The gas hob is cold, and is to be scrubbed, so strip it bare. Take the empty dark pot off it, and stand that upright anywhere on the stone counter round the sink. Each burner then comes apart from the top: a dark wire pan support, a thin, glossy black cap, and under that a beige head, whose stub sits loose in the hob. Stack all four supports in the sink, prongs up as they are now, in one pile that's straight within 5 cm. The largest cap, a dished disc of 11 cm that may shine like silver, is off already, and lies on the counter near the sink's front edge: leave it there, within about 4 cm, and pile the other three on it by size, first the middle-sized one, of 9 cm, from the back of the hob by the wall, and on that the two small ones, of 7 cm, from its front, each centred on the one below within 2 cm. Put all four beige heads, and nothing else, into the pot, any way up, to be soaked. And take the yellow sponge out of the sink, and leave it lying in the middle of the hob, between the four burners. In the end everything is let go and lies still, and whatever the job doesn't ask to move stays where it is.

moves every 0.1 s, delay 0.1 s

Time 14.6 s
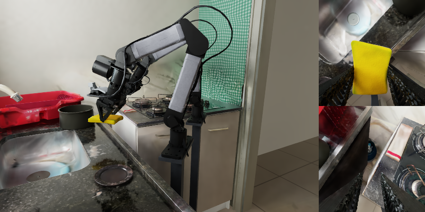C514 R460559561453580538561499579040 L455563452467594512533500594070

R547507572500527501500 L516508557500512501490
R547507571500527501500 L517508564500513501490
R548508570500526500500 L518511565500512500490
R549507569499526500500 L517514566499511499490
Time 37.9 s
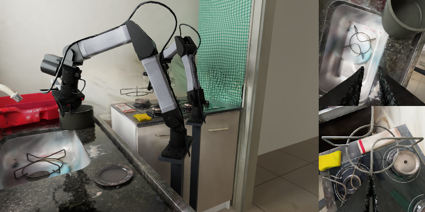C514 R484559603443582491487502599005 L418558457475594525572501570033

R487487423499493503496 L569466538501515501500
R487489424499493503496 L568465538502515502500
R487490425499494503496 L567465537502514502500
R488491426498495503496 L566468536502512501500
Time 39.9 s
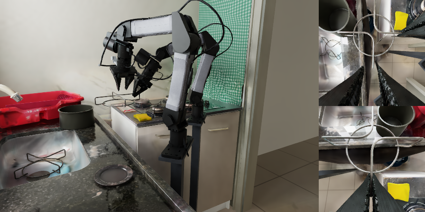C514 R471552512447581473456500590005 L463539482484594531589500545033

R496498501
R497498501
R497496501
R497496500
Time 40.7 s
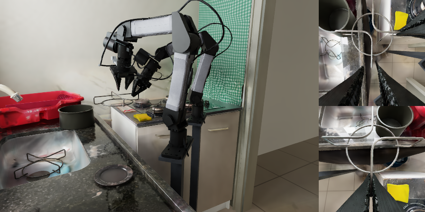C514 R470552512447580473456500590005 L463539482484594531589500545033

L496509508
L492518515500501500500
L490526516
L492533513
L495532507
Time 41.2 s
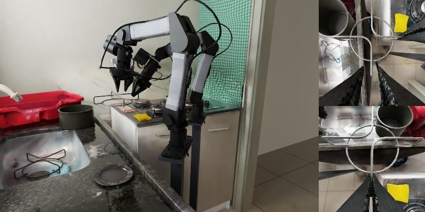C514 R470552512447580473456500590005 L461543486483593533590501544033

L497530503
L498521501
L498513500
L497508501
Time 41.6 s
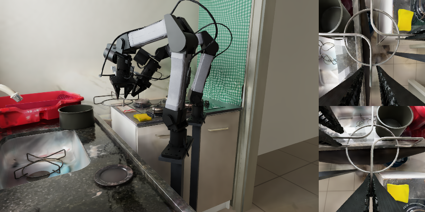C514 R470552512447580473456500590005 L461550487484593532590500544033

L497506501
L497507501
L497507501
L498506500
L499503500
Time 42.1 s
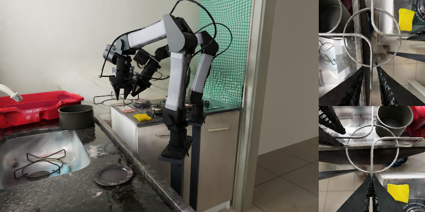C514 R470552512447580473456500590005 L461551487484594532590500544033

hold
hold
hold
L499500500500500500466
L499500500501500500466
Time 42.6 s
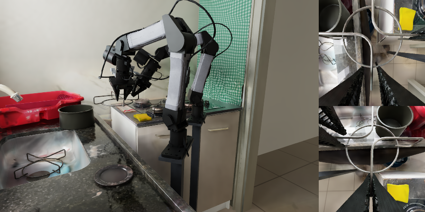C514 R470552512447580473456500590005 L461552487484594531590500544011

L500500500501500500489
hold
L500500500500500500495
L500500499500500500495
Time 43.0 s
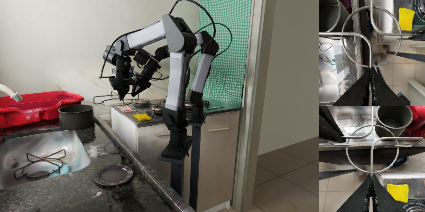C514 R470552512446580474456500590005 L461552488485593532590500544005

L499500499
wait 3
R500500500499500499530
R500500500499500499530
R501502499500500499519
R503506500 L500497502
R503507501 L500496502
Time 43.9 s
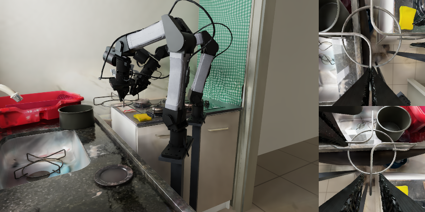C514 R469550511445579473455500589033 L461553487485594531590500544005

R503507502 L500496501
R512502507 L500496501
R522498512 L500496502
R529492516 L487497494
R531488518 L474496486
R536493525500510501500 L459496478501500501495
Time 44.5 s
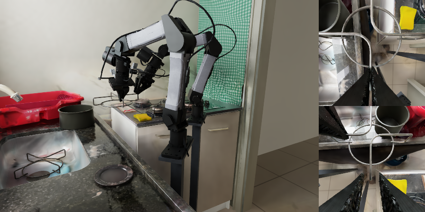C514 R477547516446580474458501591033 L458553485485594530589499546005

R540498532500520500500 L452494475502500502495
R545506542500531499500 L443493470502494502495
R545512552501539499500 L437493465502489502495
R546519557501544498500 L432494461502484502495
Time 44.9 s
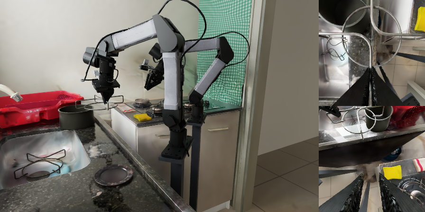C514 R491545526439579488481501598033 L439553473481594528583500555005

R546521559501546497500 L432495459502481501495
R547522560500546497500 L432495458502480501495
R548522560500546497500 L431495457502478501495
R549522558500545497500 L432502457502475501495
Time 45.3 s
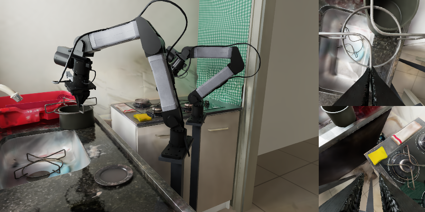C514 R504549543439578514523501597033 L419553460476594524571500570005

R549521555500544497500 L432509456501473501495
R550522554500542497500 L449534465500480500495
R551522552499541497500 L465556474500487500495
R550521551500540498500 L484572487500493499495
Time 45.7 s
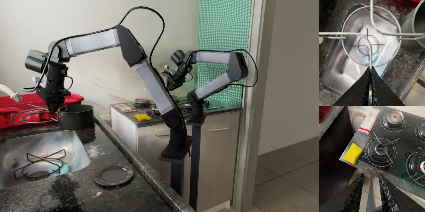C514 R522555564457579544573501569033 L396562447466592519552502585005

R548520550500539498500 L500584494500497496495
R549523548498539497500 L508578497500498494495
R551526547496541497500 L509566497500498494495
R553526546496542497500 L506538496500498496495
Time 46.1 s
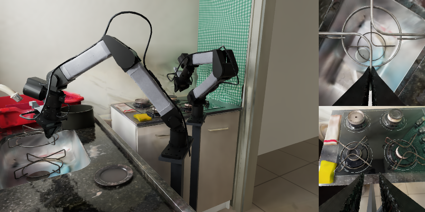C514 R536559582479577560595501532033 L396586446468593518551501586005

R555525545496543498500 L504517496500498498495
R550523537496539498500 L502506496
R545519531497535498500 L501504496
R530508519500524498500 L502504496
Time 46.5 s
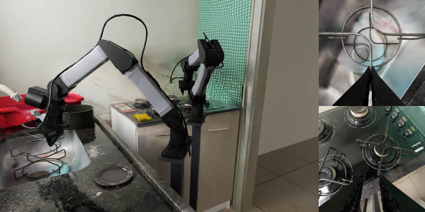C514 R550568596504581558600501493033 L396589446469593518551500586005

R519498512502515498500 L502504496
R511493507503508499500 L502504497
R509493506503505499500 L501502498
R507495505502504498500
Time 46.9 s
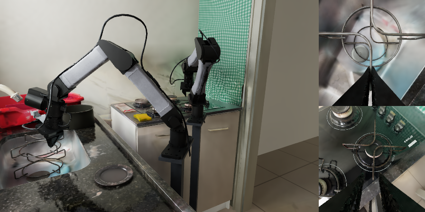C514 R553568597509581557599501483033 L397590445469593518550500587005

R506495505502503498500
R505496504502502498500
R503498502
R502499501
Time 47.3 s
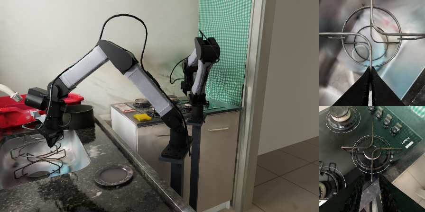C514 R554567599512580559598500480033 L397590445469593518550500587005

hold
hold
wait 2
R499513503 L501511500
R499526506 L501520500
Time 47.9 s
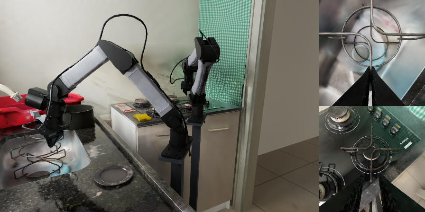C514 R554566601512578561598500480033 L396590445468593518549500587005

R500538501497499500500 L503524500
R501547492493499499500 L505525500
R501543490494499500500 L504520500
R500539489494499500500 L502516500
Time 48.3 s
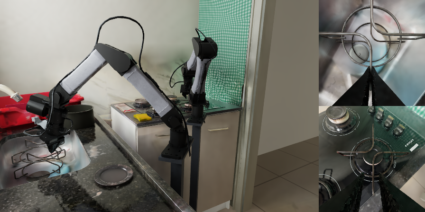C514 R554576604513577562598500479033 L397597445469593518549500587005

R500529487494498500500 L501511500
R499520487495498500500 L501507500
R498513489496498500500 L501505500
R498512489496498501500 L501503500
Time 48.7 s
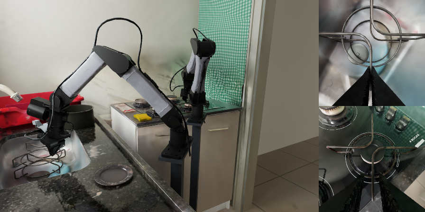C514 R554580604513578561598500479033 L397599445469593518549500587005

R498512489496498500500 L501503500
R498512489496498500500 L501503500
R498509491497498500500 L501503500
R498506495 L500503500
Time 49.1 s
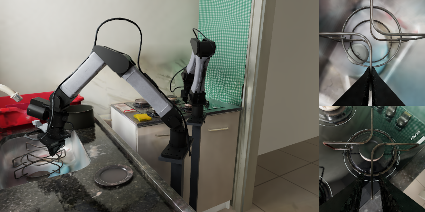C514 R555582602513579559598499479033 L397600445469593518549500587005

R498503498
R498501499
hold
hold
